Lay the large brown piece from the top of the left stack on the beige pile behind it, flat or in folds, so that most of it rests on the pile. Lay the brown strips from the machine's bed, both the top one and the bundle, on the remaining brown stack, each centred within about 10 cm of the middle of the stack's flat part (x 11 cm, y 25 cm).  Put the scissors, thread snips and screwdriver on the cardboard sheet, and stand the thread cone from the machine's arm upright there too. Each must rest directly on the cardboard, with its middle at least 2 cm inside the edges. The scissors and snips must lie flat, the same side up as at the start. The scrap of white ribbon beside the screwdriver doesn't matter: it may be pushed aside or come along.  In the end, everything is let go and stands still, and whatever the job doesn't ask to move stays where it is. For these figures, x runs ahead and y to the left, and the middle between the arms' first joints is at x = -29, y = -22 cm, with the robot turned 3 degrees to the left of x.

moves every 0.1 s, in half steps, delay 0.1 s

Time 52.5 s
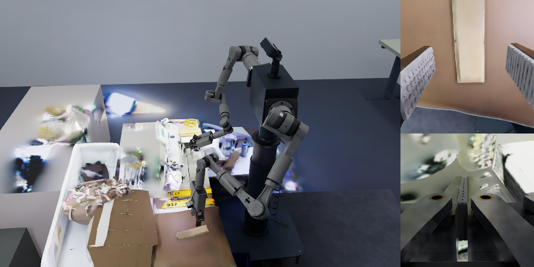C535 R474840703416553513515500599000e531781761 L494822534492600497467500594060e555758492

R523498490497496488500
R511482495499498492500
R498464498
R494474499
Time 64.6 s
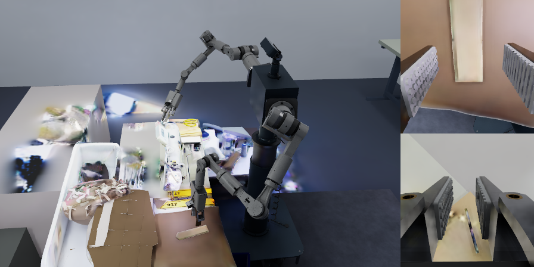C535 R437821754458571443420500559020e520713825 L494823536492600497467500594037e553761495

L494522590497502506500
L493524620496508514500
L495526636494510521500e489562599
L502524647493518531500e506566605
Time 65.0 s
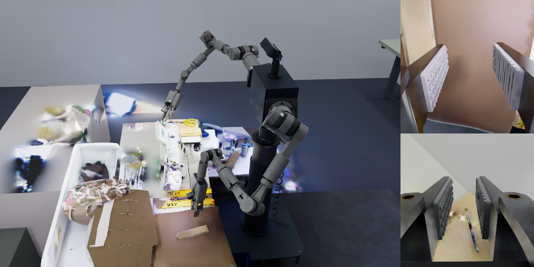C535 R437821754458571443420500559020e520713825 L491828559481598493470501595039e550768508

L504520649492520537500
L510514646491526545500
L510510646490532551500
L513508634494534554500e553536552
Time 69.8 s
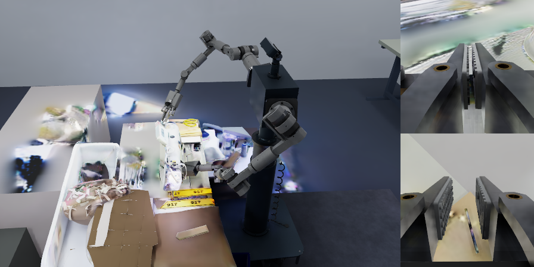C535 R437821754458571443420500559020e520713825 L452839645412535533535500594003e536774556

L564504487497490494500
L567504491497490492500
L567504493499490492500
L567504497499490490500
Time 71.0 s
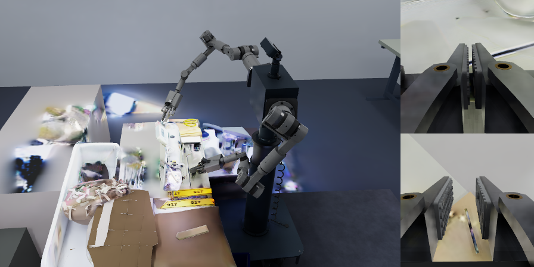C535 R437821754458571443420500559020e520713825 L485837643415550517519500598003e550781558

L496490504
hold
hold
hold
R513498493500500500522 L501492490500500498540
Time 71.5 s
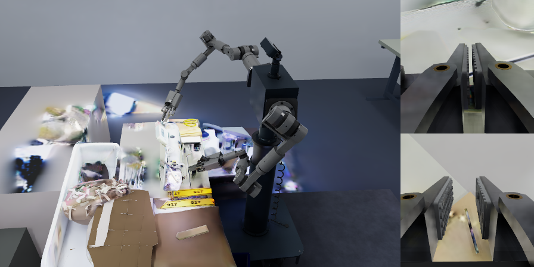C535 R437821754458571443420500559020e521712826 L484835644415549517519500598003e548780557

R526498487500500500522 L504482482500500498540
R558500468498496500516 L513468453497496488540
R581500457498494500500 L522458430496492477528
R606504437498488500500 L524460406496484459516
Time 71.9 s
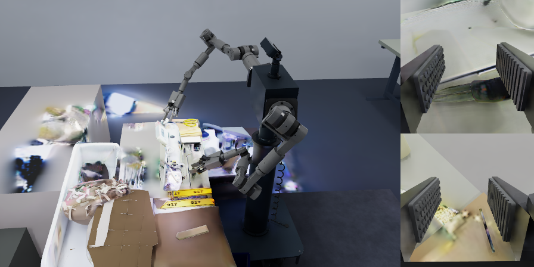C535 R447821749459570442419500558041e520709826 L487829635419557514517501598053e546780551

R615504424498482502500 L530468389494480445508
R617506410498476500500 L529470386497478439500
R609508403498472500500 L527478386499476437500
R596506394498470502500 L523478380502476442500
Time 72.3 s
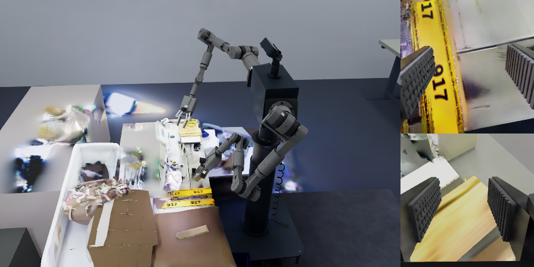C535 R471823732468570436410500544041e513705821 L495825610453588500502501600059e544777541

R595510390500470500500 L522476374504478446500
R586508381504470498500 L518476369503480456500
R578508376506470497500 L513474369504482466500
R565504366510468497500 L511480384504490480500
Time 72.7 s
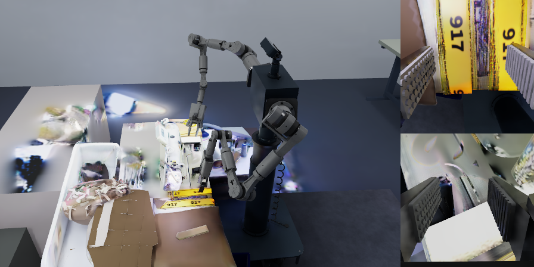C535 R490825708484572432403501525041e495704801 L500820583485599498488501599059e542774530

R561504364514470498500 L505482400503494490500e531498441
R544498358520472500500e406464272 L505490432500496496500e528504469
R534498355524476499500e440442244 L502494460
R502490351530482499500 L502498482
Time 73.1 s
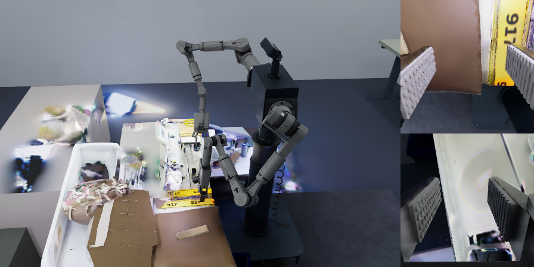C535 R499827684496580440400502509041e479699764 L500818568489599498486500599059e546773520

R482486355534484502500 L501500494
R455488376532490506500
R444498403528496505500
R456510441516498504500e583478368 Le505508513
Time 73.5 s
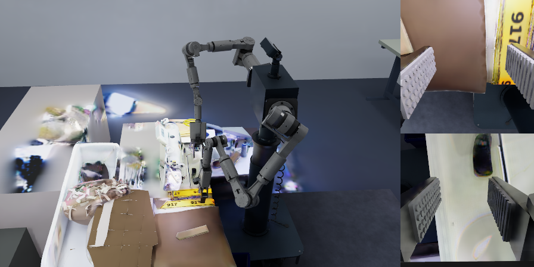C535 R493826656501593463400502503041e487679706 L501818567489599498486500599059e547773519

R475516467506498505500 Le504510515
R495514493
R498504498
hold
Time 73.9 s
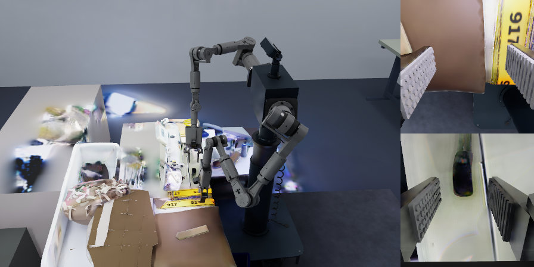C535 R490828652499594466400500502041e495678692 L501817567489599498486500599059e547774520

hold
R501510494
R501520488500498498500
R504538480
R503550476
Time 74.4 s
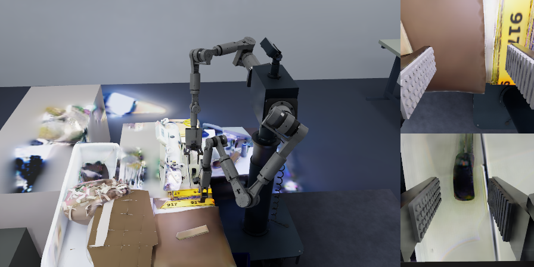C535 R489832649499594466400500502041e496682691 L501817567489599498486500599059e548774520

R504546480
R502536486
R501526492
R503520494
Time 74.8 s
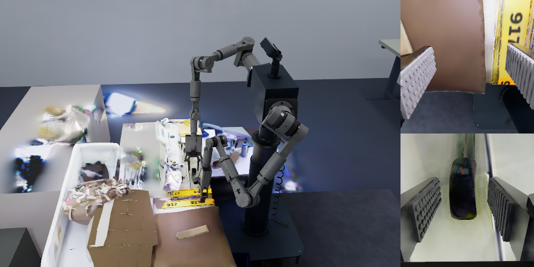C535 R490840646500594466400500502041e497689688 L501817567489599498486500599059e548774520

R502510498
hold
hold
hold
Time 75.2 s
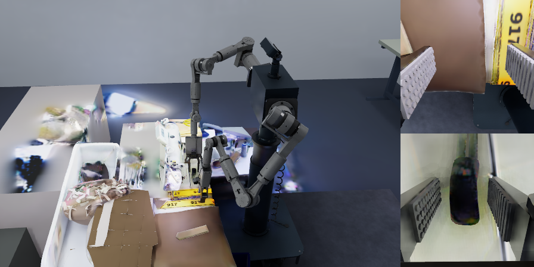C535 R490841646500594466400501502041e497691687 L501817567489599498486500599059e548774520

R500500500500500500476
R500500500500500500476
R500500500500500500484
R500500500500500500492
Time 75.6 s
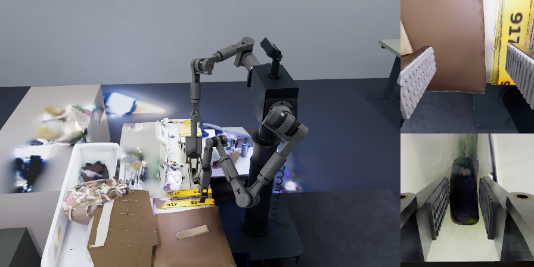C535 R490841646500594466400501502026e497691687 L501817567489599498486500599059e548774520

R500500500500500500492
R500500500500500500492
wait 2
R503488506
R505478513
R510456533506502501490
R514440552510504501490
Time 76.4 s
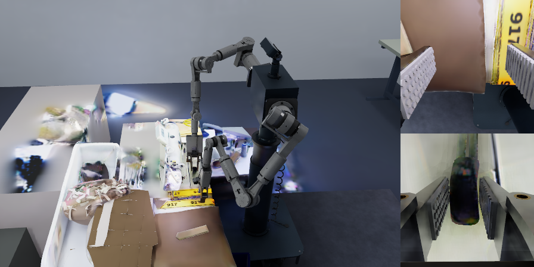C535 R491838648500594467400501502026e497687688 L501817567489599498486500599059e548774520

R517432582516506500490
R516430606522512500490
R509440620526516499490
R504450625527518497490
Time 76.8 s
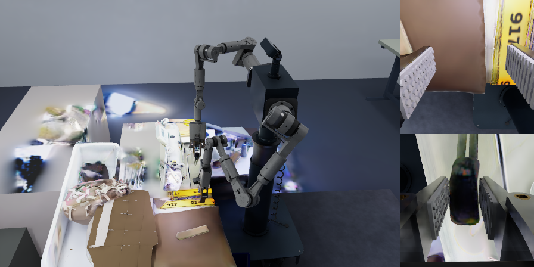C535 R495823670499598482401501511026e504670687 L501817567489599498486500599059e548774520

R498460629525522497490
R492466630523526496490
R485472633519530496490
R477476632516534498490
